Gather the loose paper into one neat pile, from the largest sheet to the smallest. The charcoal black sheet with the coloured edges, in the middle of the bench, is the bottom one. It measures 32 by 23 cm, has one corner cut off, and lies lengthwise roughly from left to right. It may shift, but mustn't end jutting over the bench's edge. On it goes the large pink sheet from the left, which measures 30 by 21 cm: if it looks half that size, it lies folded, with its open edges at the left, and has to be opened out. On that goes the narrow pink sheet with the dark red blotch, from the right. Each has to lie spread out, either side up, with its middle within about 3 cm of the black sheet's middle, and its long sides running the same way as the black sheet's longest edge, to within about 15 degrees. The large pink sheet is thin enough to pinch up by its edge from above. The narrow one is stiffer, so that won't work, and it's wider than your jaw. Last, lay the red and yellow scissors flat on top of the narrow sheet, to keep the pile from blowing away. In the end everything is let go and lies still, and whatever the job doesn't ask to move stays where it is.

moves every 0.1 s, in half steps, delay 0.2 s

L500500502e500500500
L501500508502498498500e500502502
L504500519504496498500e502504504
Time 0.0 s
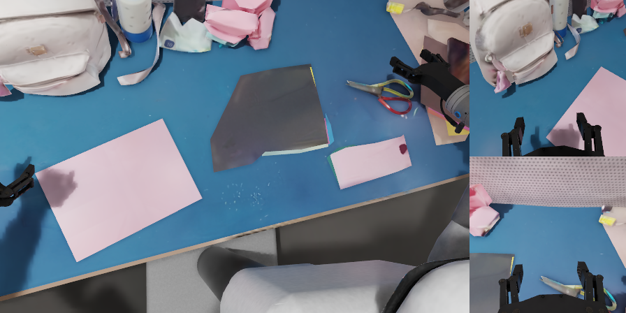C574 R630665341476558578595500530073e632657216 L441668278525558577595500469073e475640166

L507500527506496497500e501506506
L511498533509494495500e501508506
L510500539511492495500e501508508
L515500546511490493500e501510510
L519500550511490491500e501512512
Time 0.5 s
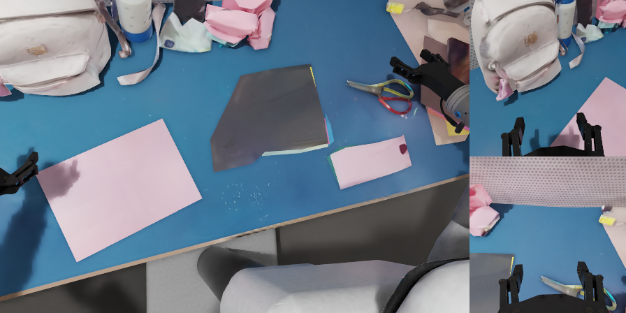C574 R630665341476558578595500530073e632657216 L443668286522553582597499474073e475642168

L521500554511488491500e501514514
L520500556511486489500e502514516
L526502557509486487500e502514516
L529506555510484485500e502514518
L531508555508484485500e504516519
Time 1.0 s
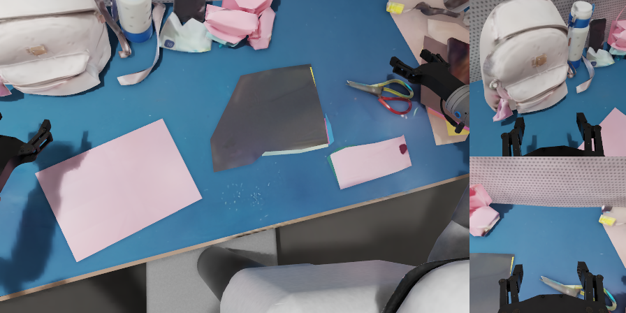C574 R630665341476558578595500530073e632657216 L446669299515543589599492487073e475644171

L533512552504482482500e504516521
L539514550502482482500e504516521
L544520545500482482500e504516521
L548526541498484480500e504516521
L553532535494484479500e504516522
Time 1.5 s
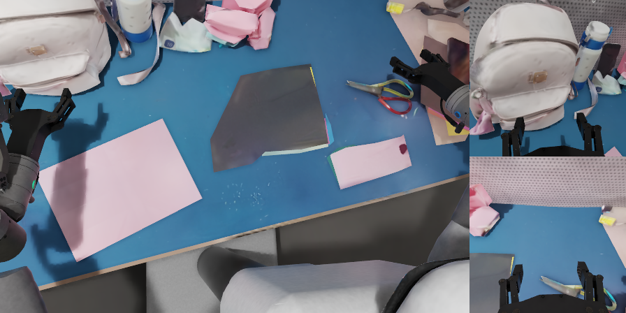C574 R630665341476558578595500530073e632657216 L453672311506539592598479503073e476648175

L555536528490484481500e504514522
L562540520488486481500e504514522
L569542515484486482500e504514522
L574544507482488484500e504514524
L580544500482492484500e506514523
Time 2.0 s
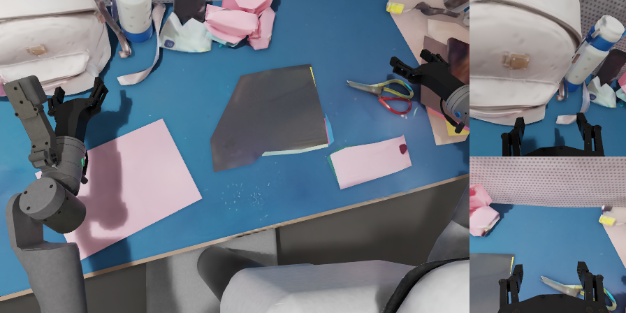C574 R630665341476558578595500530073e632657216 L465682318498547588591463522073e477651180

L579546492477494486500e506512523
L580544484475496487500e504512522
L583540478477498492500e504512522
L581538470475500493500e504510521
L580534464475502493500e504510521
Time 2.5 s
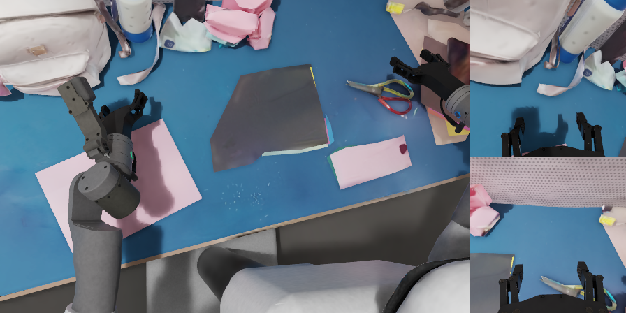C574 R630665341476558578595500530073e632657216 L486697314497567574583460539073e478655186

L576530463476502496500e504510521
L570528459476504498500e504508521
L565522458478506500500e504508519
L557516457480508502500e504506517
L550512459480508500500e502506516
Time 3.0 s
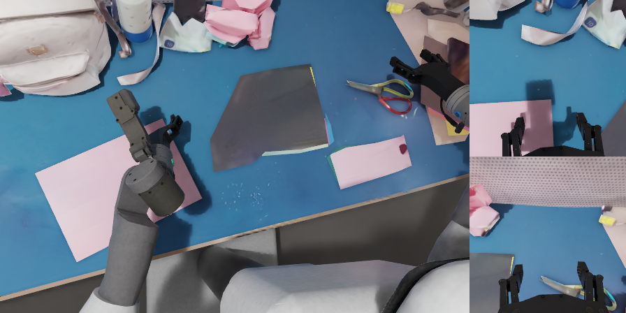C574 R630665341476558578595500530073e632657216 L504706302500583556583468546073e479657190

L542510462482506502500e503506514
L535508467486506503500e503504512
L531504471490506501500e501504508
L522502478492506503500e501502506
L516500485494504501500e501502508
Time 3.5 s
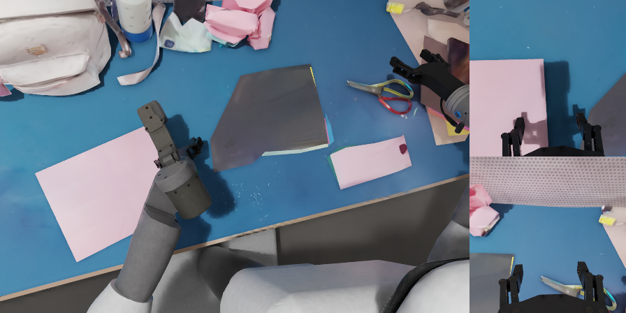C574 R630665341476558578595500530073e632657216 L514709292502591542586477546073e479658193

L511500493e502502504
L504498498e500500502
hold
hold
hold
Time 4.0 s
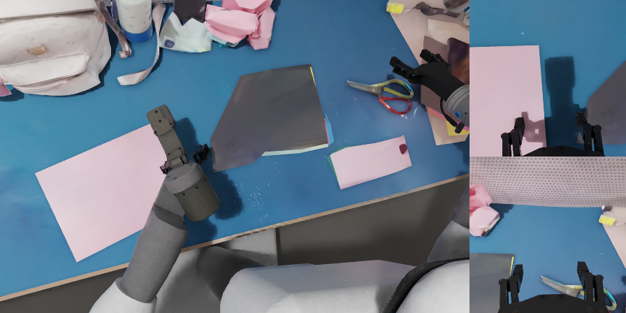C574 R630665341476558578595500530073e632657216 L516710290502592540587479545073e479658194

hold
L498504500500500502486
L496508500500500502486
L494510499500500500478
L496512502500500500485
L494514499498500500478e517502490
L494512497498500500484e521502488
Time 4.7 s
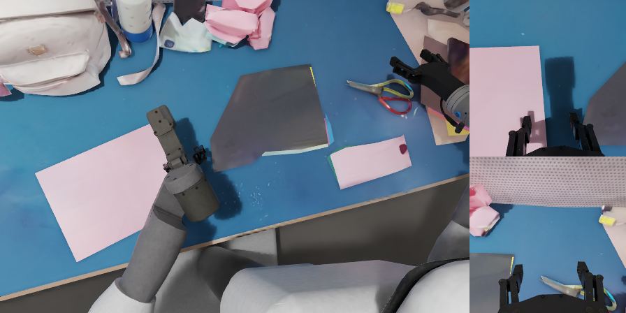C574 R630665341476558578595500530073e632657216 L515711290501592540587479545047e479658194

L496518496498498500480
L498522498500500500487
L500522498500500500493
L498520496e515500491
L500514496e517502492
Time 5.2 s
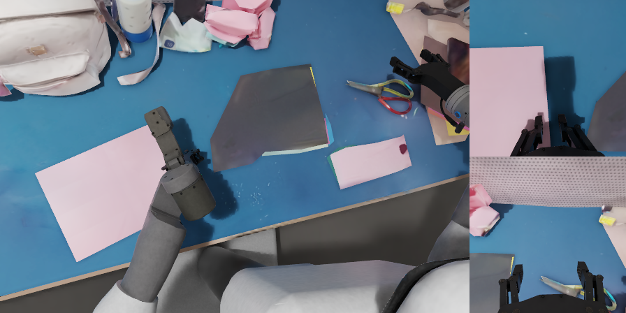C574 R630665341476558578595500530073e632657216 L515714290501592540587479545022e481658193

L502508496
L500506496498500498478
L502506496498500498478
L500504496498500500490
L500502498500500500492
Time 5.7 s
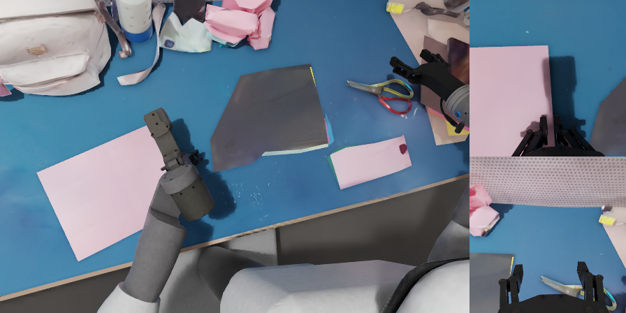C574 R630665341476558578595500530073e632657216 L514716290501592540587479545009e483658192

L500502498500500500492
L500502498500500500492
L502488500502500496492
L504476502505500490492
L504468504505500488492
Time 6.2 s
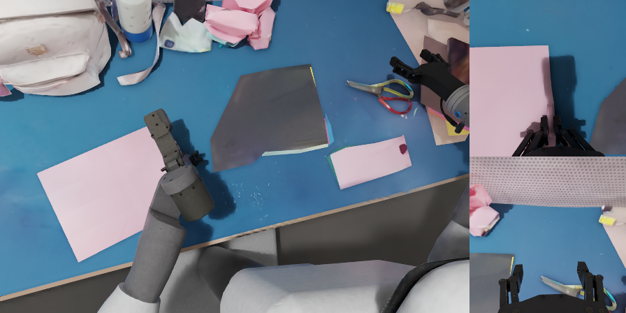C574 R630665341476558578595500530073e632657216 L515716289502592540586478545008e483658191

L502470504505500490492
L502468504507500491492e508494481
L502472502507500491492e510494479
L506472503507500489492
L508470505507500487492
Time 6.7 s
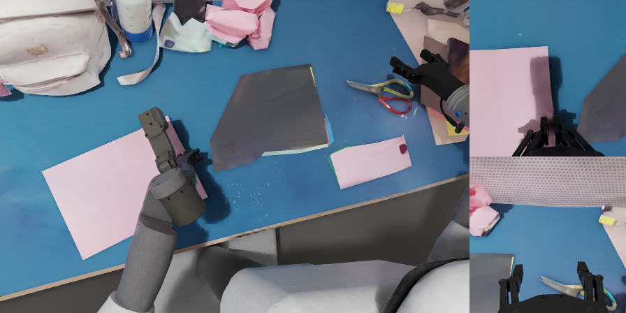C574 R630665341476558578595500530073e632657216 L516709290511589544584469544008e482657188

L505470507507500487492
L505472507507500487492
L504476504507500491492
L500486502
L500494502
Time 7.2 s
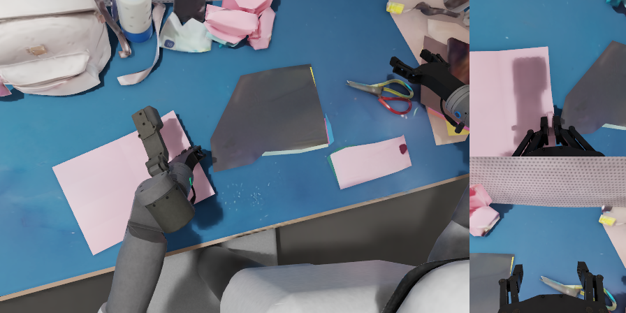C574 R630665341476558578595500530073e632657216 L518702291521585549580456542008e482655185

hold
hold
L511500507500500496492e502502504
L544504521501502488492e506512523
L591508537500504478492e513522548
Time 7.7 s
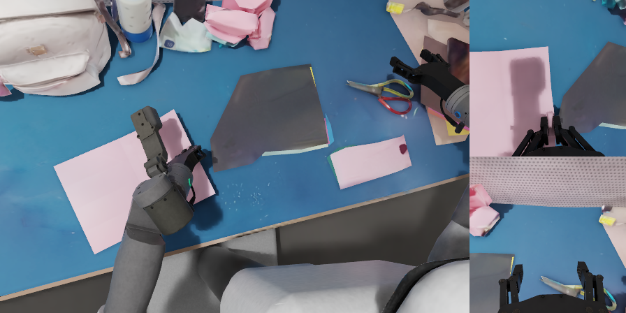C574 R630665341476558578595500530073e632657216 L519701292522584550579455541008e482655185

L633508552501506472492e521530574
L665502561501510468492e526532597
L689498561499516468492e531528616
L695494558499518474492e533520634
L692492552500520482492e534508642
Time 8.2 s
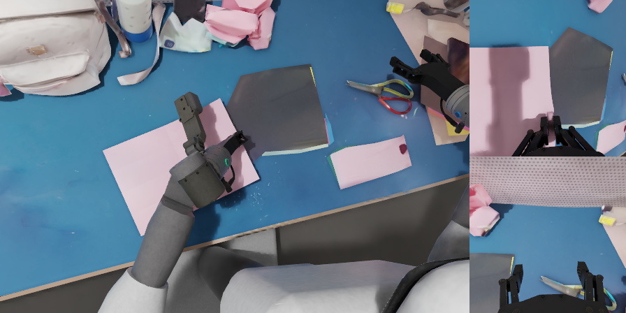C574 R630665341476558578595500530073e632657216 L554703304546575547567436537008e487660204

L674496546501520492492e535492646
L646504543504518500492e534478642
L612512546507514509492e533464632
L575520552511510515492e530456620
L544518561514506520492e528452603
